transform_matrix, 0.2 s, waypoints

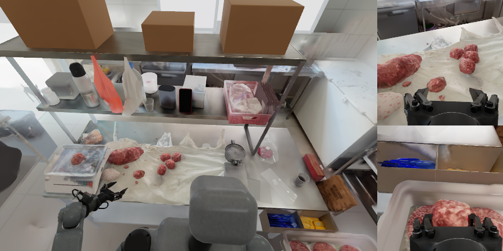R 55 -691 1, 63 -1 -78, 5 -100 5, 61. L 302 439 192, 76 -33 -56, -40 -92 -1, 83. Camera -116 35 1145, 70 2 -72, 5 -100 1
right matrix: 0.775 0.050 0.630 0.055 0.072 -0.997 -0.009 -0.691 0.628 0.052 -0.777 0.001; gripper: 0.061
left matrix: 0.514 -0.402 0.758 0.302 -0.233 -0.916 -0.327 0.439 0.826 -0.009 -0.564 0.192; gripper: 0.083

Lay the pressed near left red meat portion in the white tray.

right matrix: 0.812 -0.003 0.583 0.000 -0.005 -1.000 0.003 -0.679 0.583 -0.006 -0.812 -0.038; gripper: 0.050
left matrix: 0.514 -0.401 0.758 0.302 -0.233 -0.916 -0.327 0.439 0.825 -0.008 -0.565 0.192; gripper: 0.084
